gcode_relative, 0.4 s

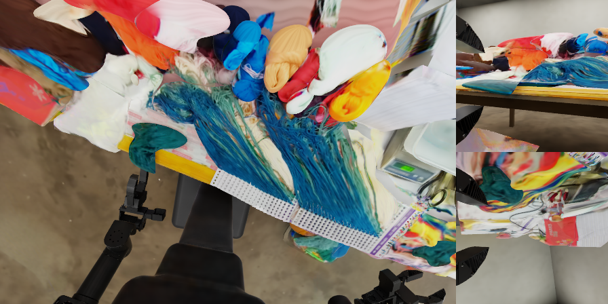R 29 -793 181, 45 -87 -17, -3 -21 98, 59. L 155 302 28, 100 -2 1, 1 0 -100, 74. Camera 475 17 745, -24 -4 -97, 21 -98 -1

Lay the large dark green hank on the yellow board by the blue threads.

T1 G91 G1 X0.0 Y0.0 Z0.0 A0.0 B0.0 C0.0 S59.7
T2 G91 G1 X-38.7 Y1.5 Z51.9 A0.0 B-0.2 C0.1 S90.3
